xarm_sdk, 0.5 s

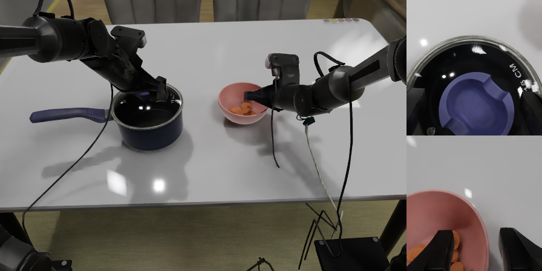R 439 -128 54, 74 26 -62, 18 -97 -18, 36. L 382 156 124, 48 -24 -84, -46 -89 0, 79. Camera -148 16 548, 68 2 -73, 0 -100 -2
right.set_servo_cartesian([438.6, -128.4, 53.9, -163.6, -49.9, -1.9])
right.set_gripper_position(329)
left.set_servo_cartesian([382.1, 155.5, 124.3, -179.8, -32.7, -27.2])
left.set_gripper_position(723)

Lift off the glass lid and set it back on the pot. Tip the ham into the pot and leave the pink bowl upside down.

right.set_servo_cartesian([440.4, -132.5, 47.6, -163.8, -48.6, -2.3])
right.set_gripper_position(211)
left.set_servo_cartesian([383.9, 153.0, 125.4, -180.1, -33.3, -27.3])
left.set_gripper_position(587)
